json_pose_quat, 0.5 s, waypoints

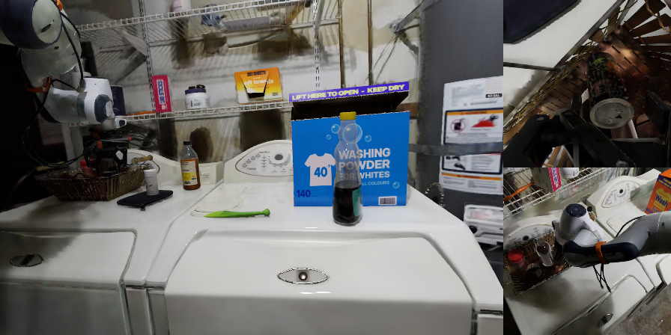R 501 619 94, 9 31 -95, -96 29 0, 60. Camera 185 -467 250, 69 71 -17, 71 -70 -7
{"arm": {"position": [0.501, 0.619, 0.094], "rotation": [0.130, -0.589, 0.792, 0.100], "gripper": 0.060}}

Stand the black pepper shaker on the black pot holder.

{"arm": {"position": [0.505, 0.627, 0.082], "rotation": [0.140, -0.595, 0.785, 0.104]}}
